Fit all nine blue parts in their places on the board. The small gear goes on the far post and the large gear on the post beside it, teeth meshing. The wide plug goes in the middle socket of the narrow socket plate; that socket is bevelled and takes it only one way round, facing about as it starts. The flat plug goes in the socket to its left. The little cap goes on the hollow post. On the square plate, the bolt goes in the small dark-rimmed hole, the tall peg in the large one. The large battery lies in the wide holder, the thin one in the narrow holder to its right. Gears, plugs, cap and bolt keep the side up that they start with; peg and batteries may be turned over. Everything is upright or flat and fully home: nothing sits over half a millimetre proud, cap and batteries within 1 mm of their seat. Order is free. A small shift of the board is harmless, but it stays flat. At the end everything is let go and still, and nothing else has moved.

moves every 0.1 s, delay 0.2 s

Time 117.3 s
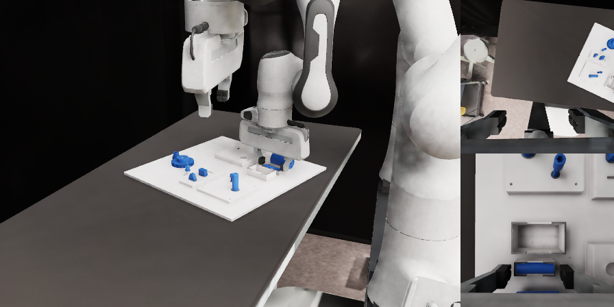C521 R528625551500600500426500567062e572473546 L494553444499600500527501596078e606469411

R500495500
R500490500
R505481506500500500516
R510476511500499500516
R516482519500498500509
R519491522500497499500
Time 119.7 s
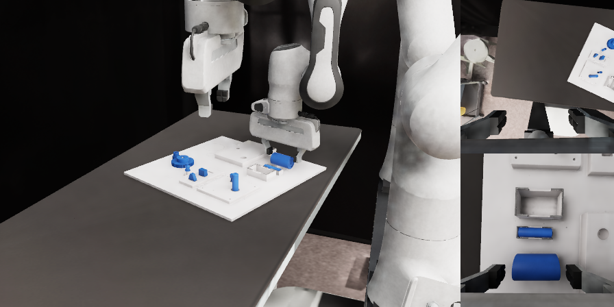C521 R535622560500600500424500565077e577471550 L494553444499600500527501596078e606469411

R500500500500500500460
R500500500500500500460
R500500500500500500460
R500500500500500500460
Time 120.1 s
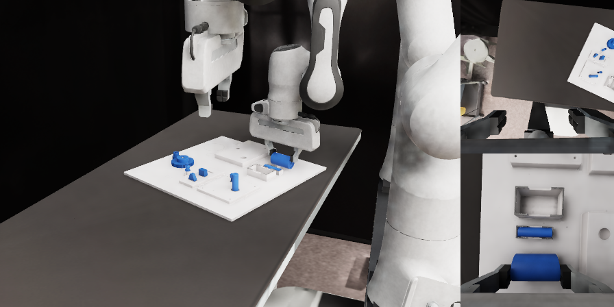C521 R535622560500600500424500564056e577471550 L494553444499600500527501596078e606469411

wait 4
R500496500
R500492500
R495482494
R490475488
R479478476500502500490
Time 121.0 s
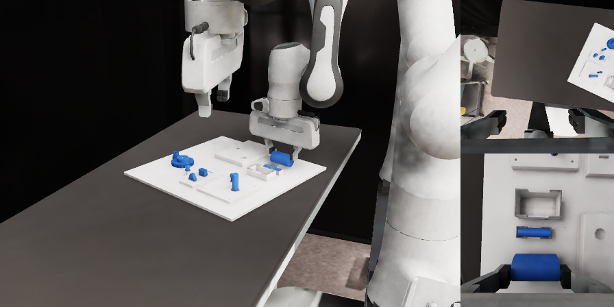C521 R535620560500600500423500564056e579470549 L494553444499600500527501596078e606469411

R472486468
R471498468500502499490
R476503475
R486507487
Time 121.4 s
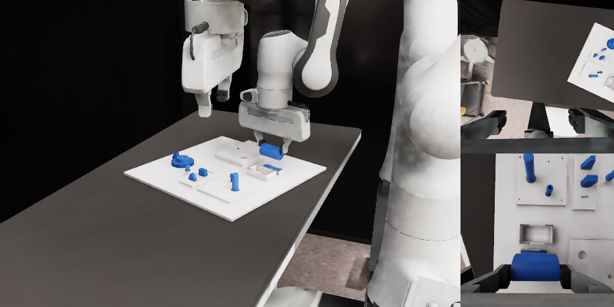C521 R525612550500600501425499566056e585467544 L494553444499600500527501596078e606469411

R493509492
R498505497
R499501500
R499499500
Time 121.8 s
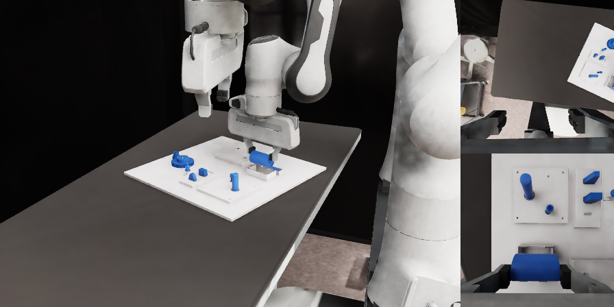C521 R520615544501600501425500566056e580469544 L494553444499600500527501596078e606469411

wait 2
R500503500
R499506500
R499505500
R499504500
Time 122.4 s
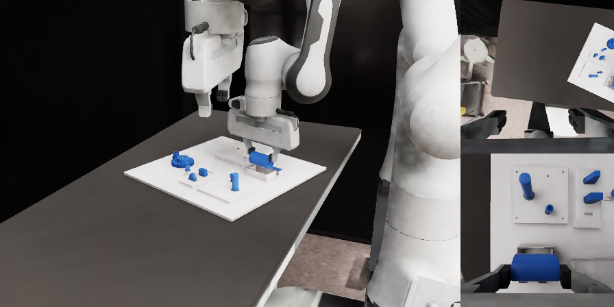C521 R520615544501600501425500566056e579469544 L494553444499600500527501596078e606469411

R500502500
R500503500
R500504499
R499505499
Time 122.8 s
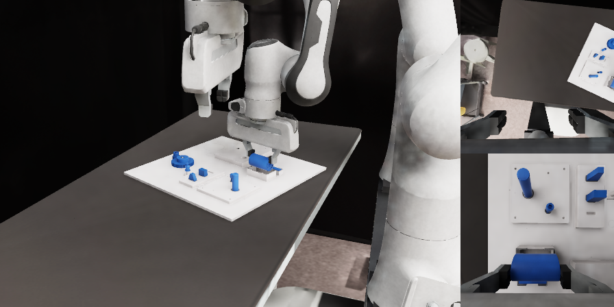C521 R520617544501600501425500566056e577470544 L494553444499600500527501596078e606469411

R499506500
R499505500
R500502500
hold
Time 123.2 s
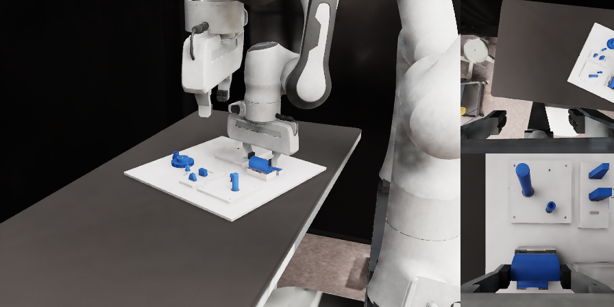C521 R520619544501600501425500566056e576471544 L494553444499600500527501596078e606469411

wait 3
R500503500
R500506500
R500507500
R499507500
R499506500
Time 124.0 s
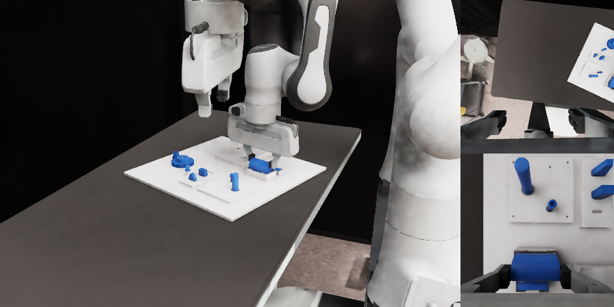C521 R520620544501600501425500566056e574472544 L494553444499600500527501596078e606469411

R499505500
R499504500
R499502500
hold
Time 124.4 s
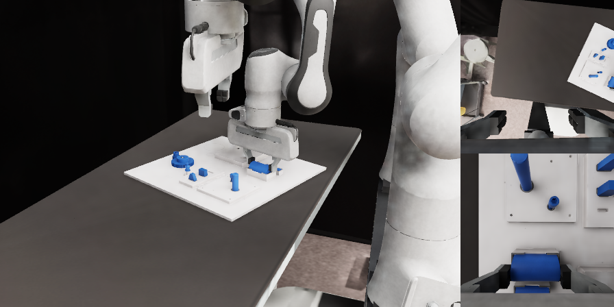C521 R520622544501600501425500567056e572473544 L494553444499600500527501596078e606469411

hold
hold
R500501500500501500514
R500500500500501500514
R500500500499500500514
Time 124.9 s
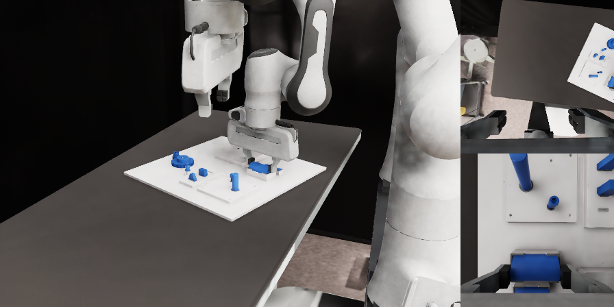C521 R520622544501600501426500567056e571473544 L494553444499600500527501596078e606469411

R500500500499500500505
hold
hold
hold
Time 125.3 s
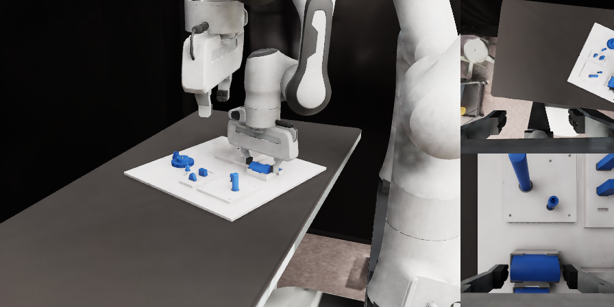C521 R520622544500600500426500567069e571474545 L494553444499600500527501596078e606469411

hold
hold
R500497500
R500493500
R501488501
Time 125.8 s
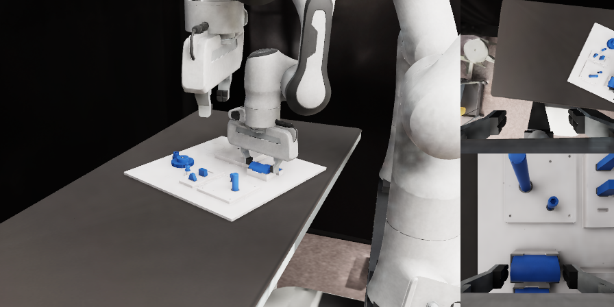C521 R520622544500600500426500567069e572473545 L494553444499600500527501596078e606469411

R502485500
R502478501
R501472500
R499459503
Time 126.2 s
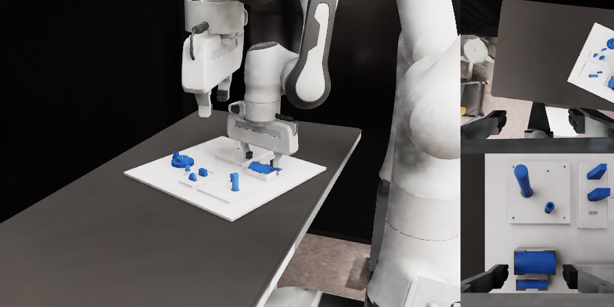C521 R520617544500600500426500567069e578470544 L494553444499600500527501596078e606469411

R498452504
R496452507
R494459509
R490473513
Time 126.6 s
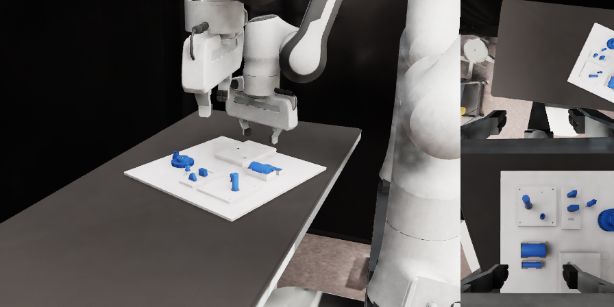C521 R518600545500600500426500567069e594464541 L494553444499600500527501596078e606469411

R488481516
R491494512
R494501507
R498504503
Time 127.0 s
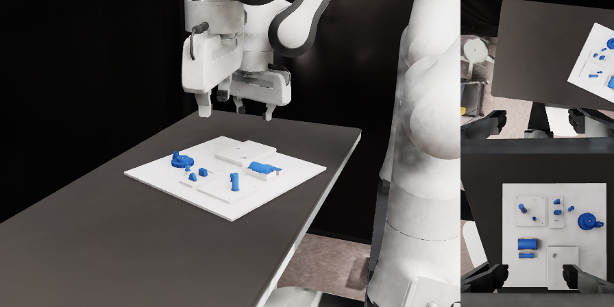C521 R514589550500600500426500567069e603463539 L494553444499600500527501596078e606469411

R499501503
hold
hold
hold
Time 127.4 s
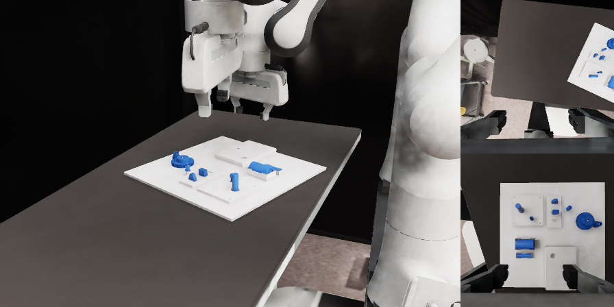C521 R513590551500600499426501567069e601463540 L494553444499600500527501596078e606469411

hold
hold
hold
hold
hold
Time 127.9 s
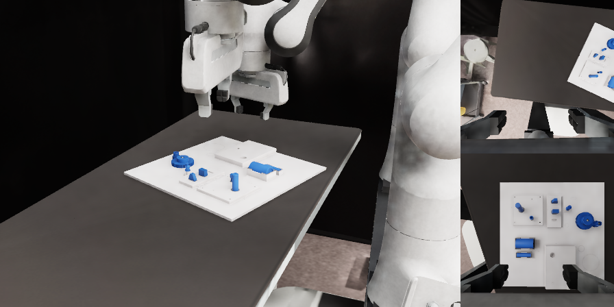C521 R513590552500600500426500567069e601463540 L494553444499600500527501596078e606469411

hold
hold
hold
hold
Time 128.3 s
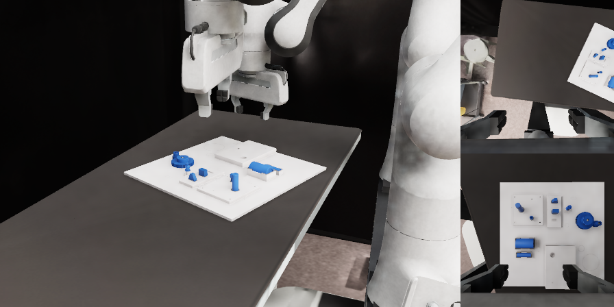C521 R513590552500600500426500567069e601463540 L494553444499600500527501596078e606469411

hold
hold
hold
hold
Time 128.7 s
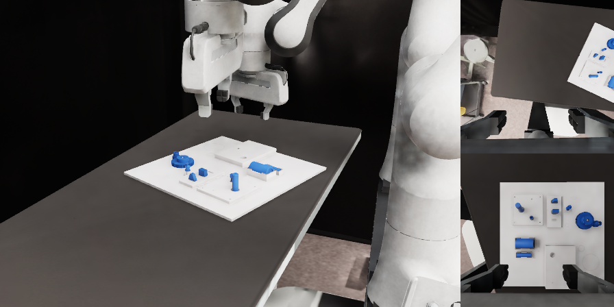C521 R513590552500600500426500567069e601463540 L494553444499600500527501596078e606469411

done
